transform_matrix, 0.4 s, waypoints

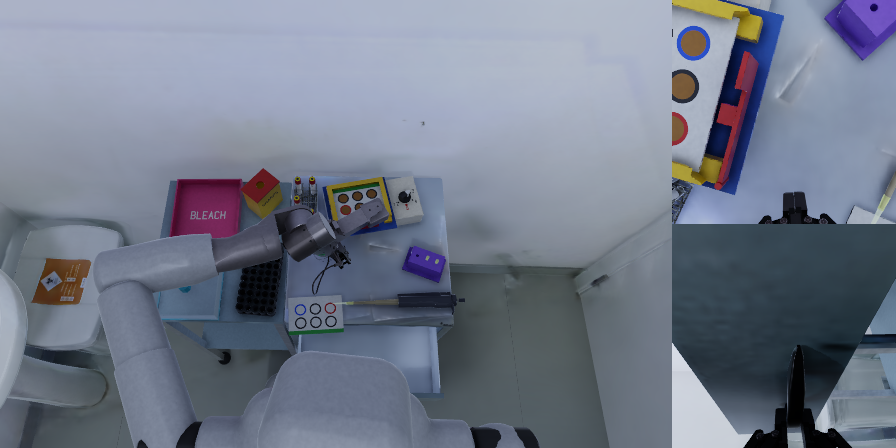R 79 -73 -92, 82 58 -2, -2 -1 -100, 11. L 417 -12 86, 20 -28 -94, -87 -49 -4, 0. Camera 30 -1 1134, 40 1 -92, 2 -100 0
right matrix: 0.577 -0.019 0.817 0.079 -0.817 -0.005 0.577 -0.073 -0.007 -1.000 -0.018 -0.092; gripper: 0.011
left matrix: 0.446 -0.872 0.200 0.417 -0.828 -0.487 -0.279 -0.012 0.341 -0.041 -0.939 0.086; gripper: 0.000

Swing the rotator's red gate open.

right gripper: 0.000
left matrix: 0.598 -0.716 0.359 0.469 -0.645 -0.697 -0.315 -0.046 0.476 -0.043 -0.879 0.120
